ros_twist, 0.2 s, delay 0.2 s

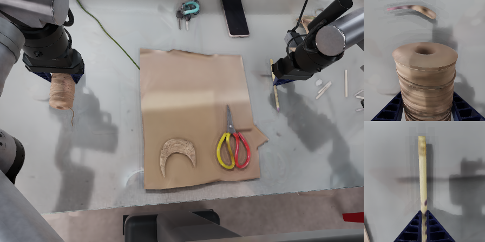R 448 -264 29, 5 0 -100, 0 -100 0, 8. L 425 372 44, -5 0 -100, 0 -100 0, 57. Camera 154 199 700, 23 -20 -95, -4 -98 20

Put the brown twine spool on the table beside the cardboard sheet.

right_twist: {linear: {x: 0.001, y: 0.002, z: -0.003}, angular: {x: 0.01, y: 0.00, z: 0.01}}
right_gripper: {position: 0.026}
left_twist: {linear: {x: 0.001, y: 0.001, z: 0.000}, angular: {x: -0.01, y: -0.01, z: -0.01}}
left_gripper: {position: 0.081}
